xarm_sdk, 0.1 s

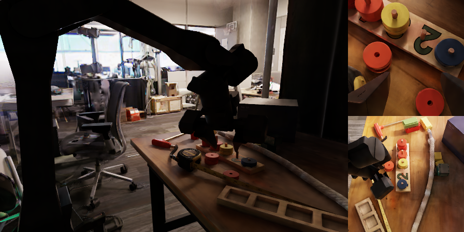R 404 29 64, 47 23 -85, 44 -90 0, 47. Camera 26 -325 249, 54 82 -21, 83 -55 -2
arm.set_servo_cartesian([404.0, 28.9, 64.0, 179.8, -31.5, 26.2])
arm.set_gripper_position(468)

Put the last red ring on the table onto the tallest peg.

arm.set_servo_cartesian([391.9, 3.0, 44.5, 179.9, -31.5, 18.9])
arm.set_gripper_position(475)
